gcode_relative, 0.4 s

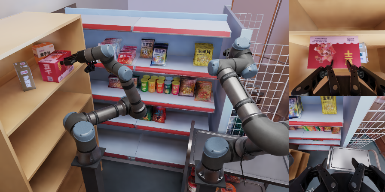R 373 -415 658, 49 1 -87, 2 -100 -1, 87. L 274 561 741, 1 96 -29, -100 1 0, 51. Camera -843 -132 1272, 83 14 -54, 17 -99 0

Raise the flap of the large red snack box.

T2 G91 G1 X0.1 Y5.2 Z24.2 A0.0 B0.0 C0.0 S50.2
